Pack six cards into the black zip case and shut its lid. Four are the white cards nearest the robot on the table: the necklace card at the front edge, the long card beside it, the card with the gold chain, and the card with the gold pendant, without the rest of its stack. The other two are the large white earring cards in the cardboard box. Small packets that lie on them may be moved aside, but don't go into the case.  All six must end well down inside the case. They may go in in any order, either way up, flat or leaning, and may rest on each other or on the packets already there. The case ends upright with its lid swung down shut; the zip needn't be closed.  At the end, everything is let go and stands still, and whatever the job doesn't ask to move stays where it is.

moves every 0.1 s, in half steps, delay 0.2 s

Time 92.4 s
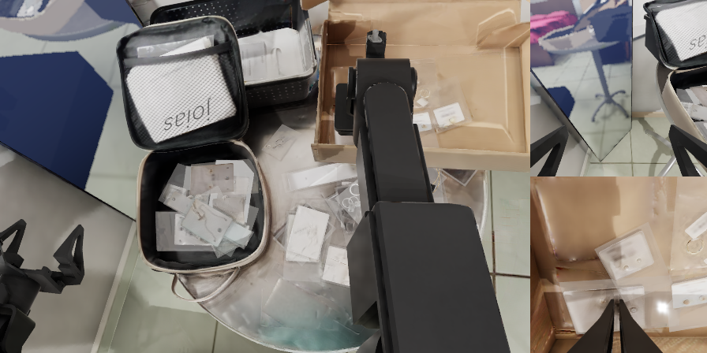C571 R519662321502599514600500490005e520587241 L392662287510538592599501488099e367658169

hold
hold
hold
hold
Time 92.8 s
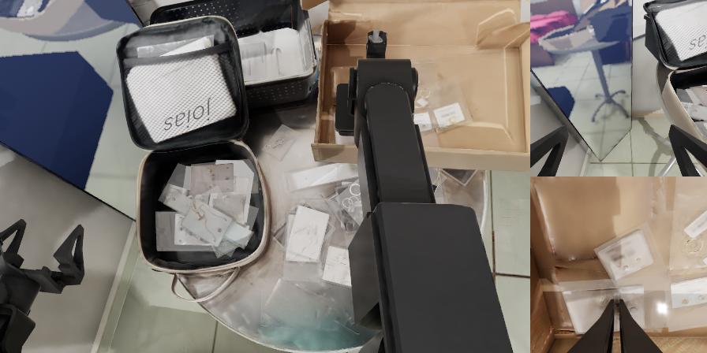C571 R519662321502599514600500491005e520587241 L392662287510538592599501488099e367658169

hold
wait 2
R504502501
R510502501
R514502500502502500500
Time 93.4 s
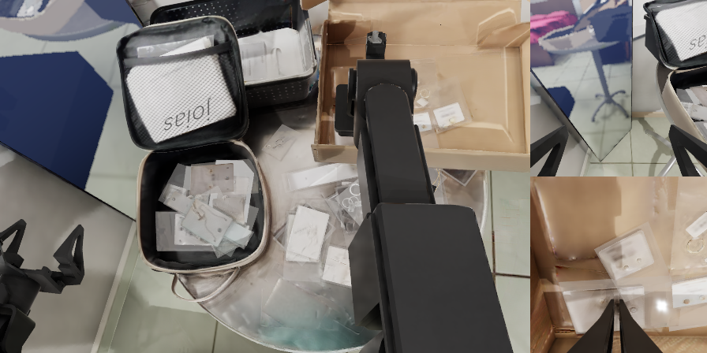C571 R519662321501599514600500491005e520587240 L392662287510538592599501488099e367658169

R520502499
R518502497
R512502498
R506498501
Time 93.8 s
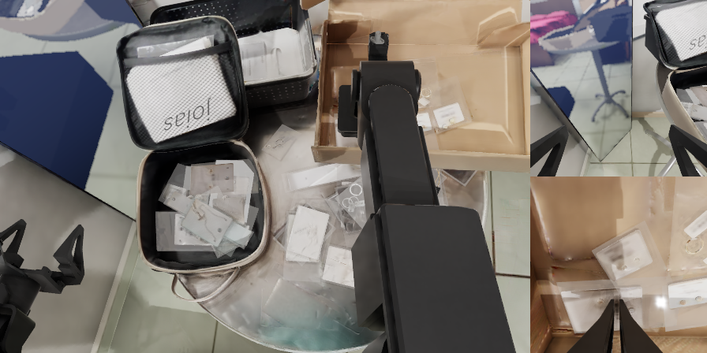C571 R521663320501599514600500491005e521587240 L392662287510538592599501488099e367658169

R505494503502500500500
R505488507
R507482509504502499500
R506476513
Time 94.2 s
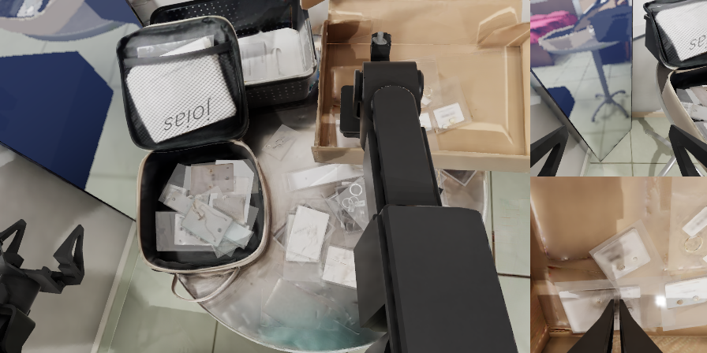C571 R521663320501599515600500492005e521587240 L392662287510538592599501488099e367658169

R506470515506500499500
R505468518
R505464520506500499500
R496464517502502500500
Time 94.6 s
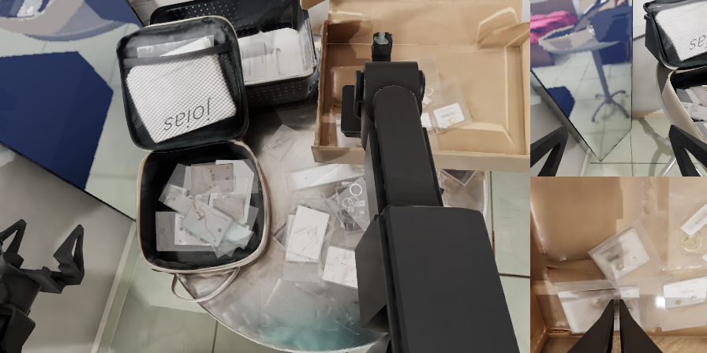C571 R521662320501599515600500491005e521587240 L392662287510538592599501488099e367658169

R488466512500500500500
R486472512
R482474513500500500500
R475476512498498500500
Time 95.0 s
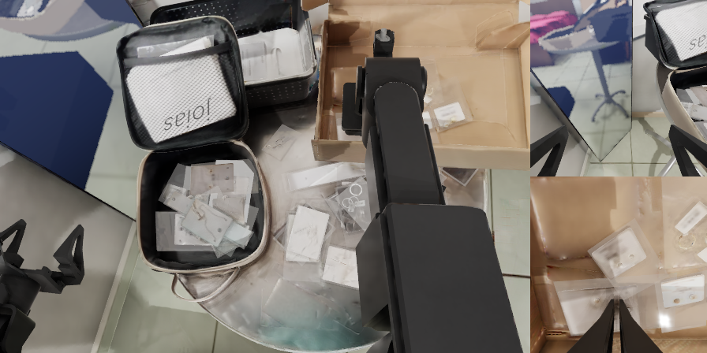C571 R521661320502599514600500490005e521586240 L392662287510538592599501488099e367658169

R473474512
R474474516502498500500
R480478517
R486484516
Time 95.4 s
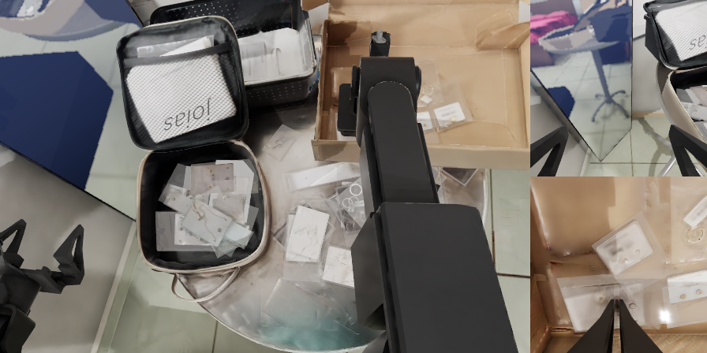C571 R520661319502599511599499489005e521586240 L392662287510538592599501488099e367658169

R486484516
R490482516
R490482514
R490482514
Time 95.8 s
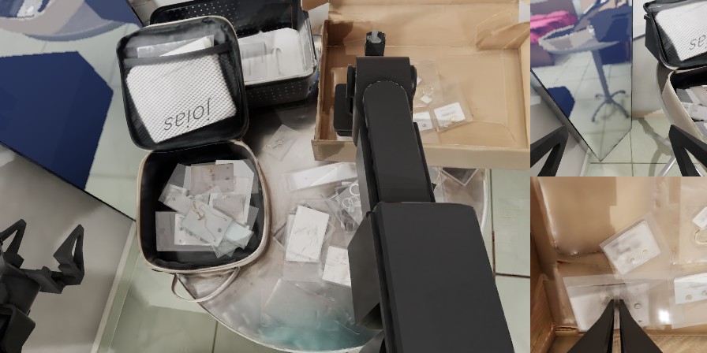C571 R519661319501599510600500491005e520586241 L392662287510538592599501488099e367658169

R490482514
R490482514
R490482514
R493484511
R501490506
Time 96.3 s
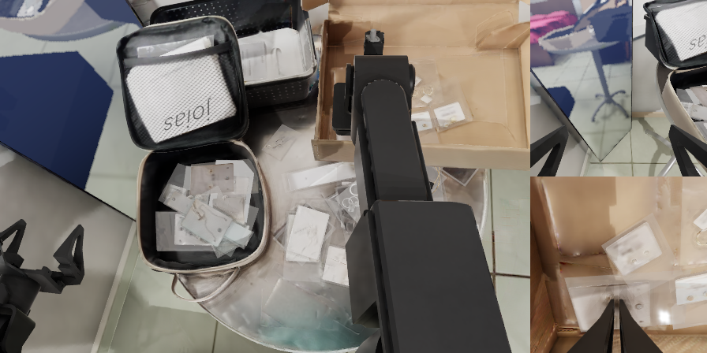C571 R517660320501599511600500491005e520586241 L392662287510538592599501488099e367658169

R504496501
hold
hold
R502506500502500500540
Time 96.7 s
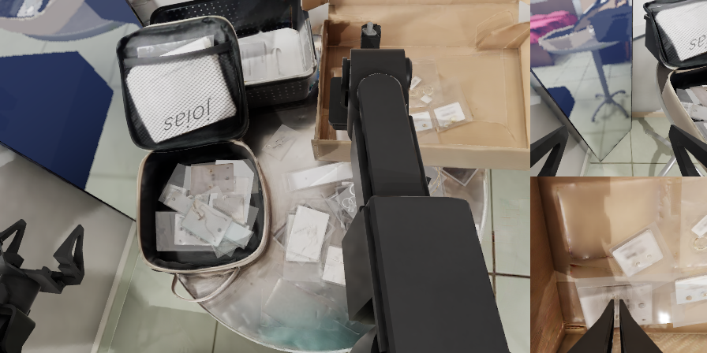C571 R517659321501599512600500491005e519585241 L392662287510538592599501488099e367658169

R504510499502500500540
R501510496500500500540
R503510493500500500540
R501510494498500500540
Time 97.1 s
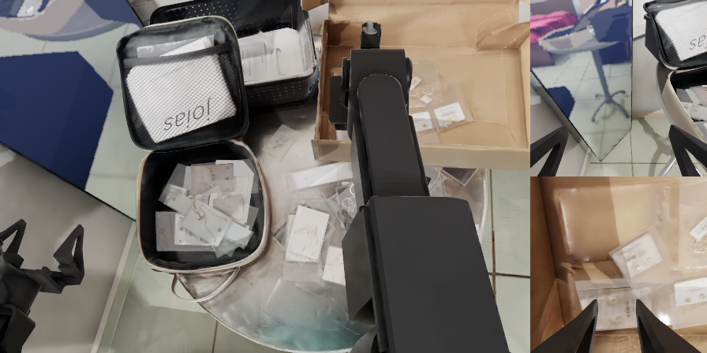C571 R517659322501599513600500491049e519585241 L392662287510538592599501488099e367658169

R501510494498500500526
R501510494498500500511
R501510494
R501508494
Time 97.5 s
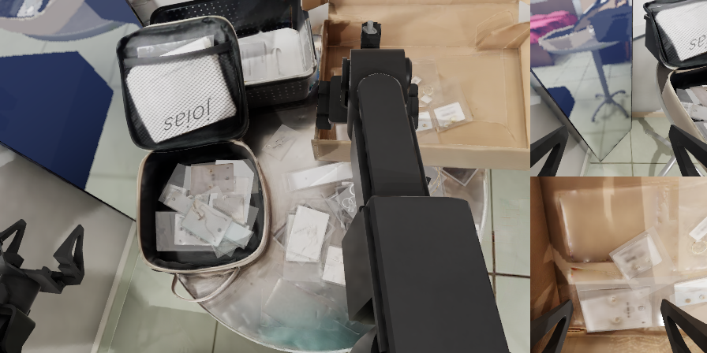C571 R517659322502599514600500491090e519585241 L392662287510538592599501488099e367658169

R503508495
R501508496
R501506496
R501506496
R499506496
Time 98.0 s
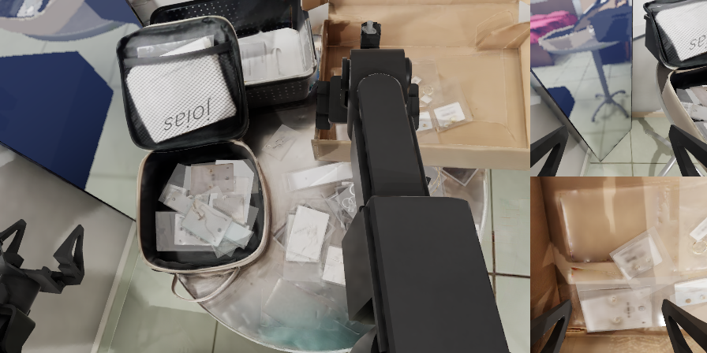C571 R517659322501599514600500491091e519585241 L392662287510538592599501488099e367658169

R501506496
R500502498
hold
hold
hold
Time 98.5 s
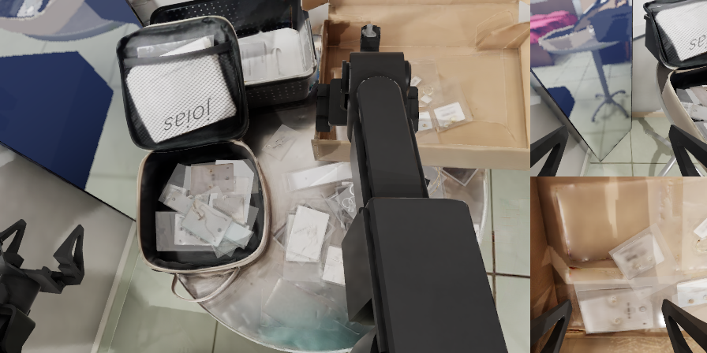C571 R517660322501599513600500491091e519586241 L392662287510538592599501488099e367658169

R502502500
R502504500
R502508500502500500500
R502510500
R502512498
R502510498502500500500
R502506500
R502506498
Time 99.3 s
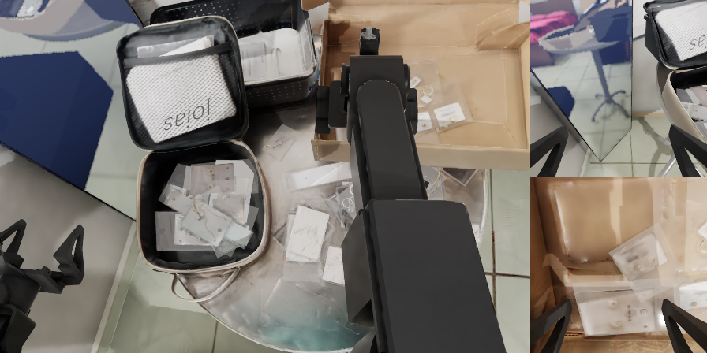C571 R517661322502599515600500491091e519586241 L392662287510538592599501488099e367658169

hold
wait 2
R500500500500500500495
R500500500500500500495
R500502500500500500491
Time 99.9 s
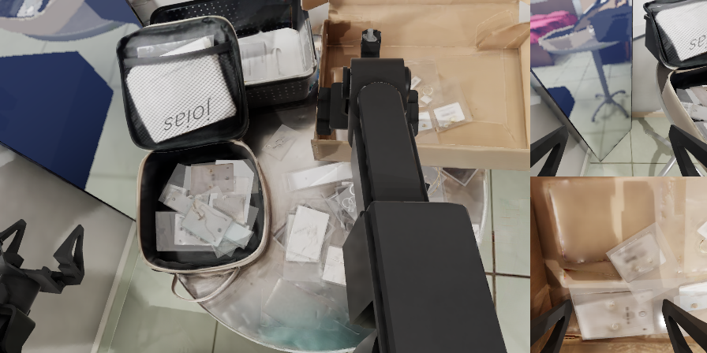C571 R518662321502599515600500491089e519587241 L392662287510538592599501488099e367658169

R500500500500500500491
R500502498500500500491
R500502498500500500491
R500502498500500500495
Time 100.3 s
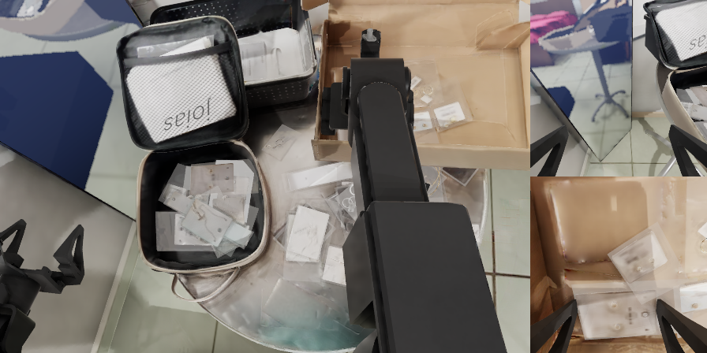C571 R517662322502599515600500491078e519587241 L392662287510538592599501488099e367658169

R500502498500500500495
R500502498500500500495
R500502498500500500505
hold
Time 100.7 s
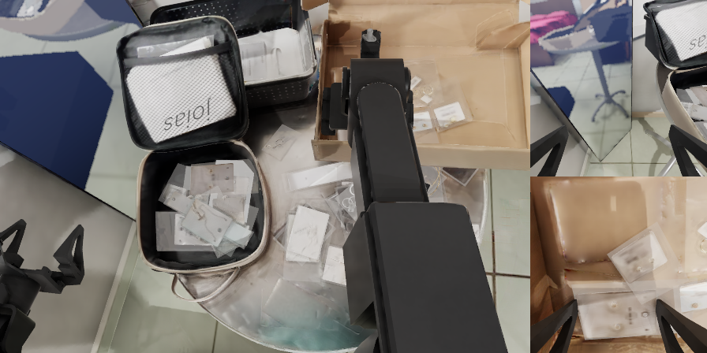C571 R517662321502599515600500491078e520587241 L392662287510538592599501488099e367658169

hold
hold
hold
hold
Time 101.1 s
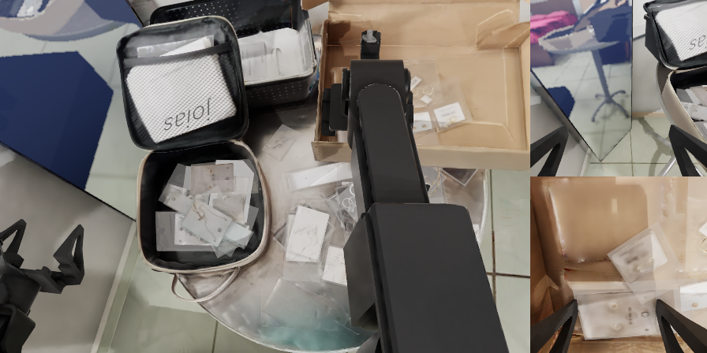C571 R517662321502599515600500491078e520587241 L392662287510538592599501488099e367658169

hold
R503484510 L500500500500500500467
R506470517504500499500 L500500500500500500467
R511450523508502499500 L500500500500500500480
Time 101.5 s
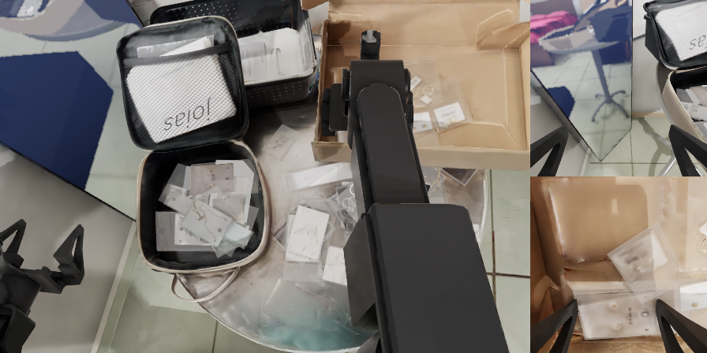C571 R517662321501599515600500492078e520587241 L392662287510538592599501488086e367658169

R508430525508502499500
R510404525508500499500
R509390521508498499500
R506392517508498501500
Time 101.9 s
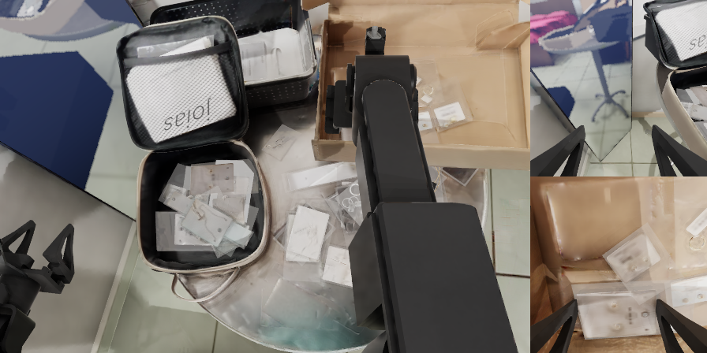C571 R520657321502599514599499490078e523584240 L392662287510538592599501488065e367658169

R480406503508498501500
R454418492506498501500
R438426489506490501500
R428442488506490501500
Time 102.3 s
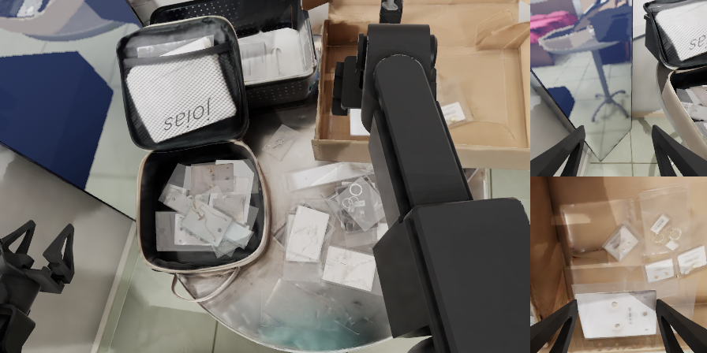C571 R520644319503599514599499487078e529579237 L392662287510538592599501488065e367658169

R425456484506494501500
R422470479506494501500
R446478487504494499500
R447484483502494500500 L506498513497504492500
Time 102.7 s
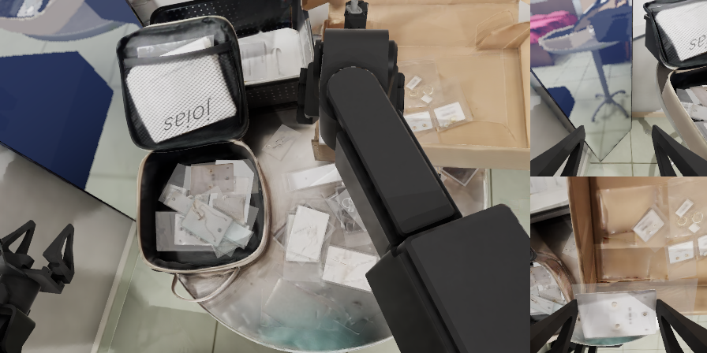C571 R507638315502599516599500488078e532578236 L392662287510538592599501488065e367658169

R442488478e491482507 L510498527496508486500
R419492469500494502500e485482510 L506490540498508484500
R443486484502492498500 L492496531497504492500
R441474494506494499500 L494502531495504491500
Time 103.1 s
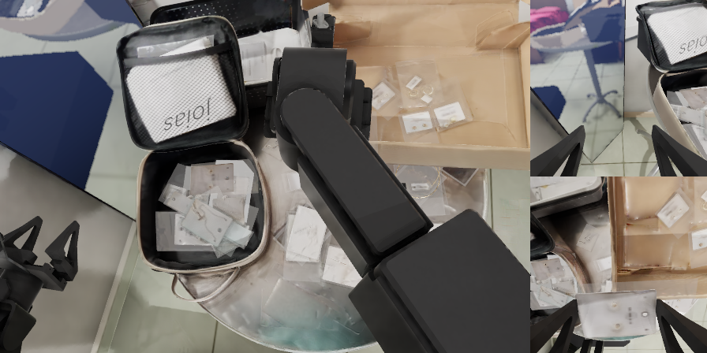C571 R498641308503599514599499488078e532578236 L395661290519538591598492483065e367658172

R428478488 L505504536494508483500
R404486477504490501500 L505498550494510483500
R425488486502490502500 L495498535497504490500
R433500485502492502500e472486516 L493500535497504490500
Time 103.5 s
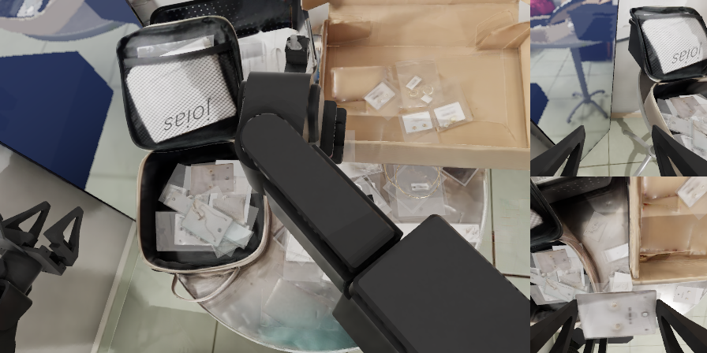C571 R488639305503599516599499487078e530578237 L398660296529539588595481477065e366658179

R434514479e468494517 L505502536492508483500
R419514471500492498500 L503502548491510481500
R430498488502492502500 L495494539498504488500
R437514485500494502500 L493504535495504491500
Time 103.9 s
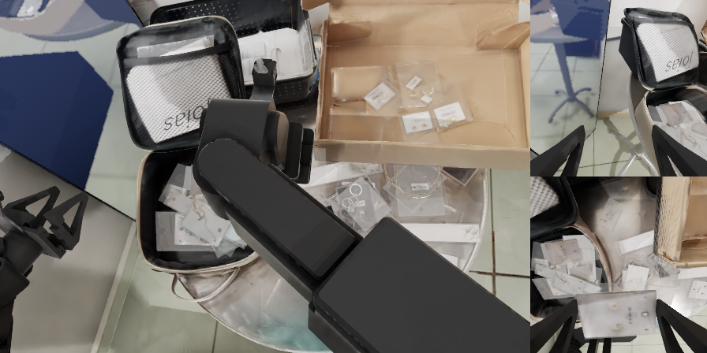C571 R479643300503599515599499488078e526579239 L400659302539538584591469472065e365657186

R440530478 L503506536492510483500
R423542469498494500500 L501502548491510481500
R432524477498492502500 L491496538497504490500
R441522482500494502500 L495504533495504491500
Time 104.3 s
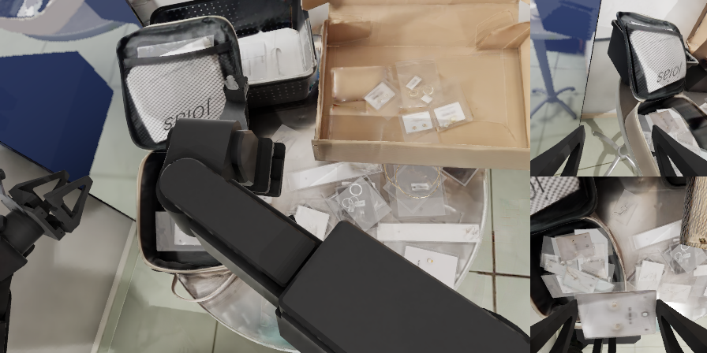C571 R470648297503599515599499488078e521582241 L402659309549536580585458467065e365655194

R445528484 L505506534492508483500
R425542472 L503506548489508479500
R436528477498492502500 L495496539496504488500
R443524482 L495502535494504489500
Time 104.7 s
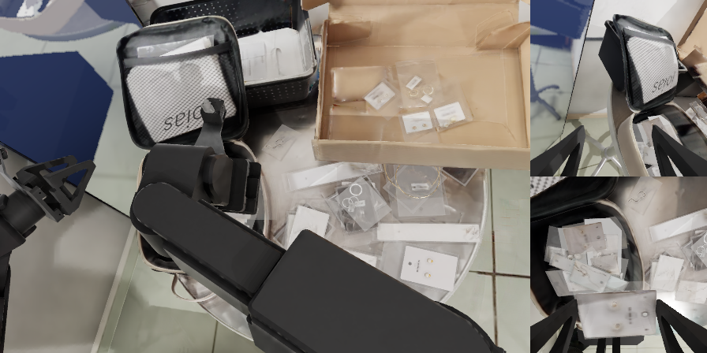C571 R462655293503599515599499488078e516588242 L405658315557533575577447464065e365653202

R445526486 L503508534492508483500
R428544474 L504510546489510481500
R442532478 L497500537494506489500
R464536491 L497504537495502493500
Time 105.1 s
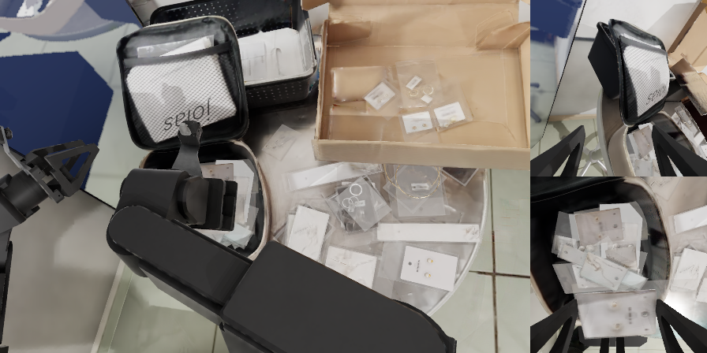C571 R452662288501599516600500491078e510594242 L407658321566528570568438461065e365649210

R474546500 L507508537495504491500
R466562491498502500500 L512512545492504489500
R466560487 L517500550495502493500
R482542503 L523504545
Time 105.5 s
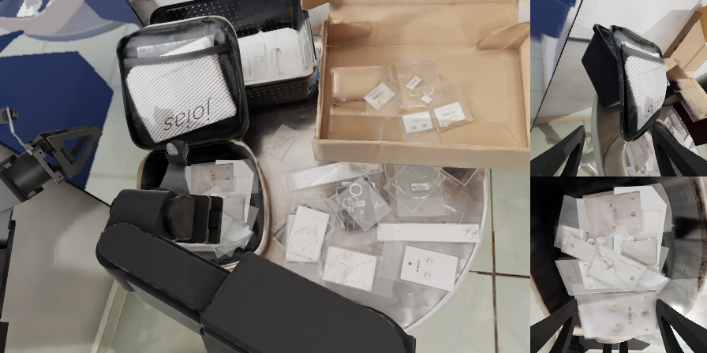C571 R448672285502599515600500491078e505601241 L408658328569525568563433461065e366645219

R495530511 L523512535
R493524509 L518512528
R486516504 L519512522
R484508504 L519510518
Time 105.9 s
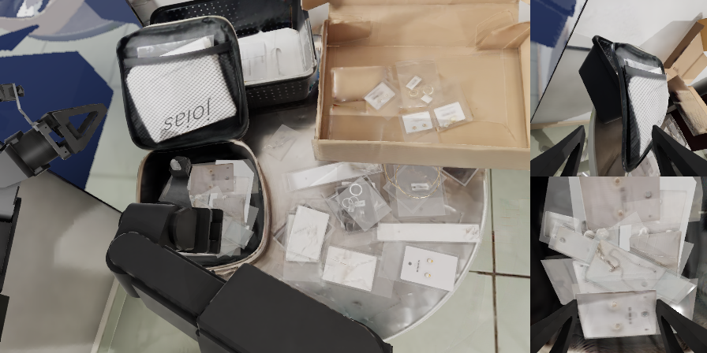C571 R447680285502599515600499491078e502607240 L411657336569525568562431462065e367639227

R485504508 L520506513
R485504508 L520506511
R485504506 L520504511
R484504504 L520504513
